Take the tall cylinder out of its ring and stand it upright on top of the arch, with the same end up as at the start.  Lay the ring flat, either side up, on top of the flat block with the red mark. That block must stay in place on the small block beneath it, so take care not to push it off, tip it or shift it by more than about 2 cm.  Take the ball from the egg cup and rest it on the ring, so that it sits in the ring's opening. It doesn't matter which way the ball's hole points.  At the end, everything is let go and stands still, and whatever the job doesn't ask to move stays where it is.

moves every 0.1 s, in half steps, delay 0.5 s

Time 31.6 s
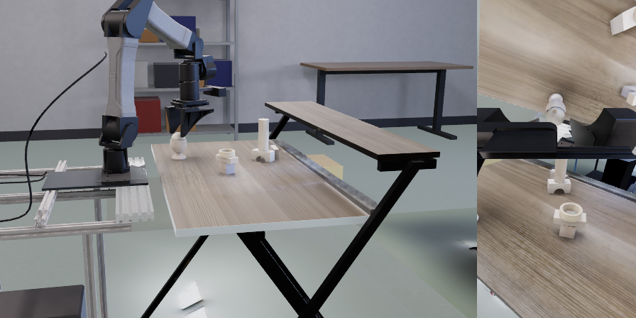C513 R456577644500600500556500417063

R501506498
R501506496
R501504496
hold
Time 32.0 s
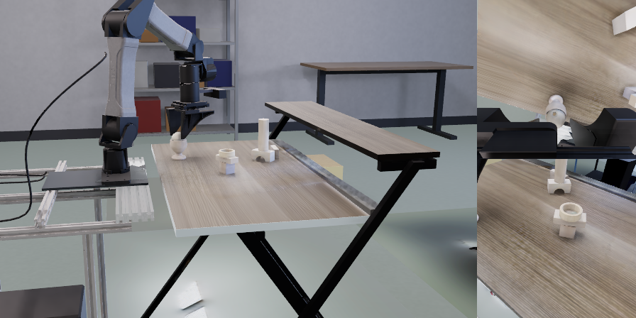C513 R456579644500600500556500417063

hold
hold
hold
R501500498501498498495
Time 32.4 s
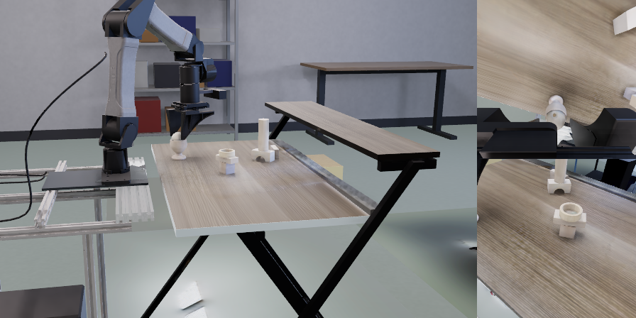C513 R456579644500600500556500417063

R503500499501498498495
R503500499501498498492
R502498501501500498492
R502498501501500498492
R502498501501500498492
R502498501500500500492
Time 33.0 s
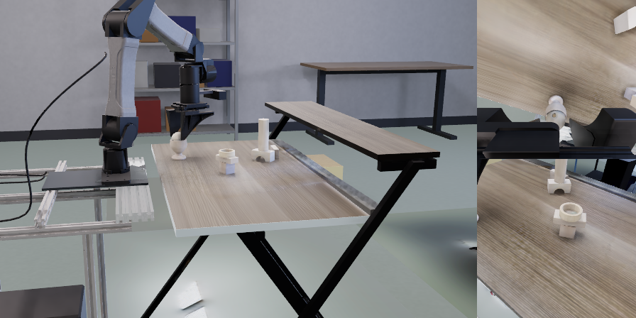C513 R456580644500600499556499417058

R500498500500500500492
R500498500500500500492
R500498500500500500495
R500498500500500500492
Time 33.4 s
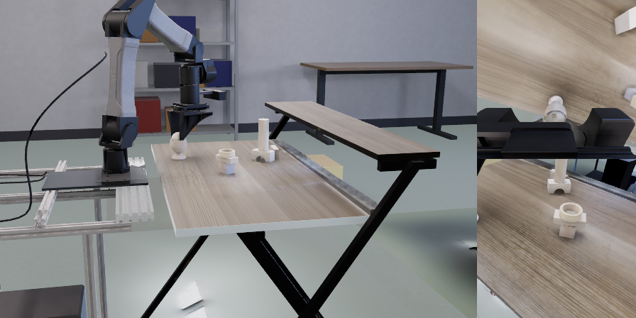C513 R456580644500600499556500417045

R500498500500500500495
R500498500500500500495
R500482500500500500506
R499464497
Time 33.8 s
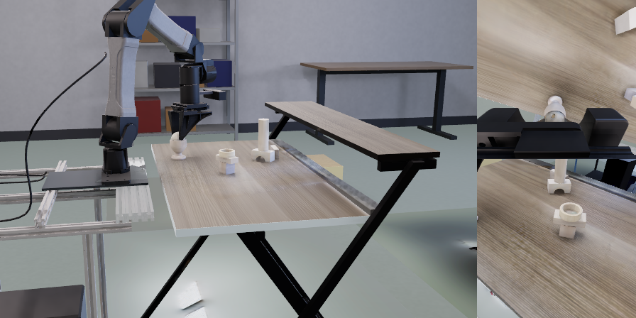C513 R456580644500600500556500417038

R500442494
R503422491
R520420469
R535424447
